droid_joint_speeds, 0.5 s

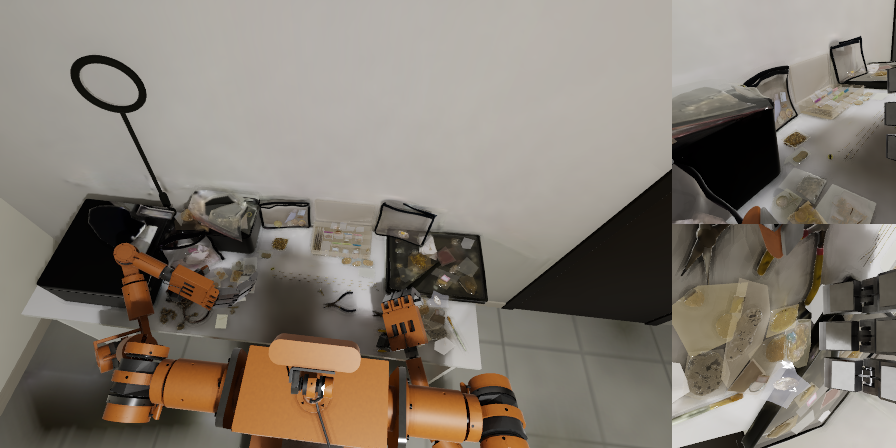R joints 70 -69 -120 -113 -120 21 94, 335 -254 55, 15 -33 -93, -79 53 -32, 50, tips -134 -49 134, -150 -108 132, -126 -136 130, -105 -163 117. L joints -97 -54 -118 86 -106 -135 -21, 413 424 151, 94 1 -34, 12 -94 33, 121, tips -132 38 143, -217 178 107, -192 209 104, -161 233 93. Camera -89 -36 1356, 53 4 -85, 10 -99 2

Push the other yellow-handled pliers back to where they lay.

[0.13, 0.03, -0.01, 0.13, -0.06, 0.03, 0.11, 0.56, 0.000, 0.000, 0.000, -0.001, -0.001, 0.000, -0.001, -0.001, 0.000, -0.001, -0.001, 0.000, 0.00, 0.00, 0.00, 0.00, 0.00, 0.00, 0.00, 0.00, 0.000, 0.000, 0.000, 0.000, 0.000, 0.000, 0.000, 0.000, 0.000, 0.000, 0.000, 0.000]
